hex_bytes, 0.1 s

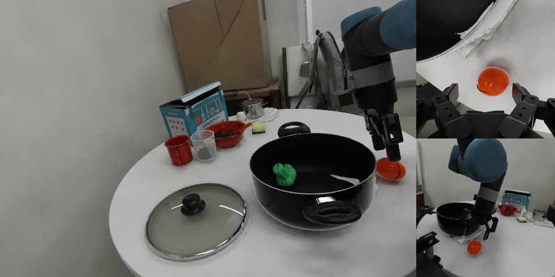R 337 331 497, 9 97 -24, 24 22 95, 76. Camera 405, -9 40 91, 98 21 0

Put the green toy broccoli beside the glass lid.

7FB7F77DF800800800197
